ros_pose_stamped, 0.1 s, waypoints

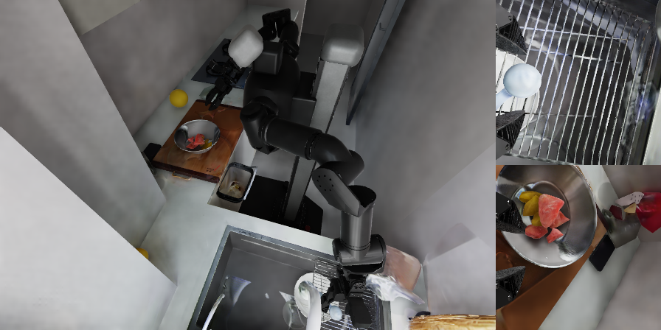R 358 -132 398, 50 50 -71, 71 -71 0, 41. L -407 591 190, -8 33 -94, 97 24 0, 68. Camera -134 786 1182, 18 -60 -78, -96 -28 0
right_pose: {position: {x: 0.3575, y: -0.1317, z: 0.3983}, orientation: {x: -0.854, y: -0.354, z: -0.353, w: 0.145}}
right_gripper: {position: 0.0411}
left_pose: {position: {x: -0.4072, y: 0.5908, z: 0.1905}, orientation: {x: -0.605, y: -0.777, z: -0.107, w: 0.138}}
left_gripper: {position: 0.0679}

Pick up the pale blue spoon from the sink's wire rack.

right_pose: {position: {x: 0.3567, y: -0.1313, z: 0.3978}, orientation: {x: -0.854, y: -0.355, z: -0.352, w: 0.145}}
right_gripper: {position: 0.0401}
left_pose: {position: {x: -0.4072, y: 0.5908, z: 0.1845}, orientation: {x: -0.605, y: -0.778, z: -0.103, w: 0.139}}
left_gripper: {position: 0.0670}
